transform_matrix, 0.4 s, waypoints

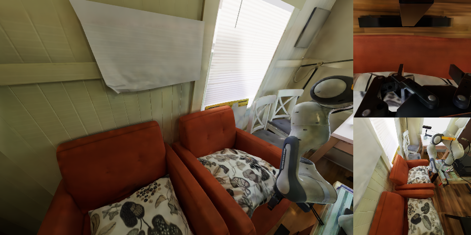R 211 10 -204, -11 8 -99, 3 100 8, 87. Camera 256 663 548, 73 -45 -52, -50 -86 3
matrix: -0.993 0.033 -0.113 0.211 0.024 0.996 0.081 0.010 0.115 0.078 -0.990 -0.204; gripper: 0.087

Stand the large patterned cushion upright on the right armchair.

matrix: -0.994 0.031 -0.109 0.229 0.024 0.997 0.068 0.009 0.111 0.065 -0.992 -0.208; gripper: 0.088
